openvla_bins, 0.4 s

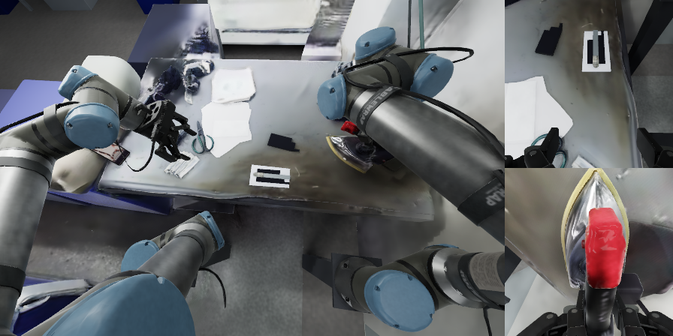R 390 -96 635, 41 56 72, 59 -76 27, 32. L -198 -69 634, 56 36 75, -11 93 -36, 87. Camera 752, -7 -36 -93

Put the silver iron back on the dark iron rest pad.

147 124 129 129 131 136 0 128 128 128 128 128 128 255
